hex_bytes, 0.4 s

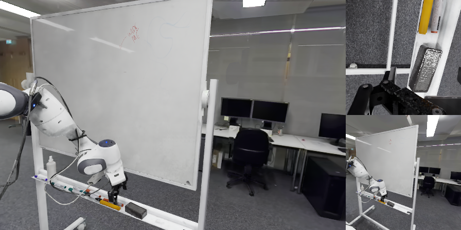R -241 596 848, 11 95 28, 24 -30 92, 88. Camera 713, 1 17 98, 100 -5 0

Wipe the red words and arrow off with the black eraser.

6EB7EA8D47DB7E88DD000
